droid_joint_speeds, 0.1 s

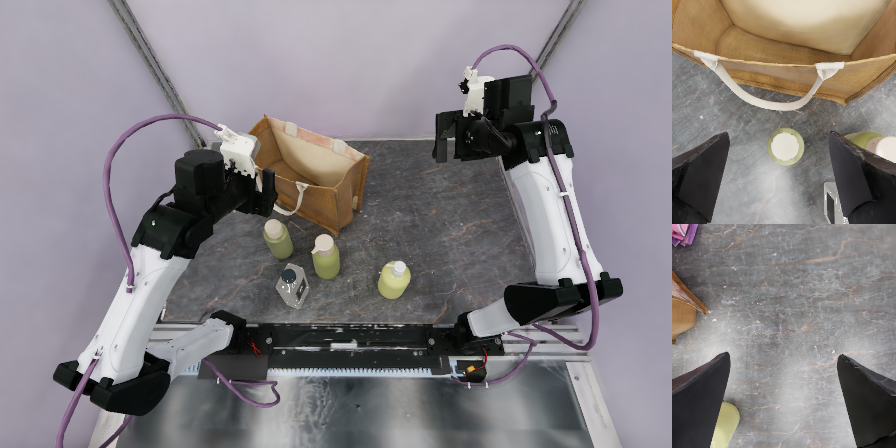R joints 8 89 110 -62 1 1, 379 -247 345, 74 11 -66, 15 -99 0, 86. L joints -21 60 77 -47 -3 3, 280 209 331, 83 -27 -49, -34 -94 -5, 82. Camera -114 19 864, 49 2 -87, 0 -100 -2

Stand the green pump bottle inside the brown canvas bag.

[0.01, 0.01, 0.00, 0.01, 0.03, 0.01, 0.00, -0.26, 0.03, -0.01, -0.13, 0.08, 0.02, 0.06]
